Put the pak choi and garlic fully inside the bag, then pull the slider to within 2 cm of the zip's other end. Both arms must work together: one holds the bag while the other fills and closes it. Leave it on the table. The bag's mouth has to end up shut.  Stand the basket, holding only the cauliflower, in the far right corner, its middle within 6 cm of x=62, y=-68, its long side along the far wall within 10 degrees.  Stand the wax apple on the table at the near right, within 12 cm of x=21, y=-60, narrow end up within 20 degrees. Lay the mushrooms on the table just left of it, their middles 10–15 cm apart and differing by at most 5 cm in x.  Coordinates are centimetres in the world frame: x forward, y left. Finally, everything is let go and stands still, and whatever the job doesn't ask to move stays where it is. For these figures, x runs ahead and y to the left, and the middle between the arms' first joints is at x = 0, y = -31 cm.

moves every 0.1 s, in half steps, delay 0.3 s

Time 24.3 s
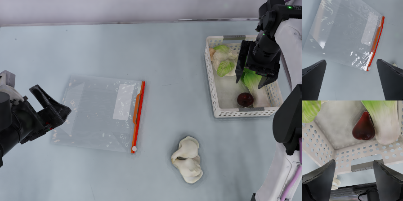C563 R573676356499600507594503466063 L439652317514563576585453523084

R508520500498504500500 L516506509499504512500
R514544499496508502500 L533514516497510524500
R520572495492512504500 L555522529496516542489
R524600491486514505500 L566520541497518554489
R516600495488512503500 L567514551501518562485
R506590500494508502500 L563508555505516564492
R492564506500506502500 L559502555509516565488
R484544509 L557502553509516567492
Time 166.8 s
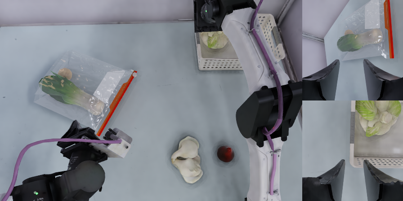C563 R540660397499578563600499503031 L459653309504524597563575479040

hold
hold
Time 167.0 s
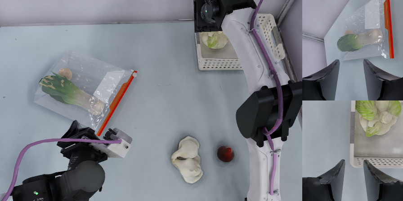C563 R540660397499578563600499503031 L459653309504524597563575479040

done
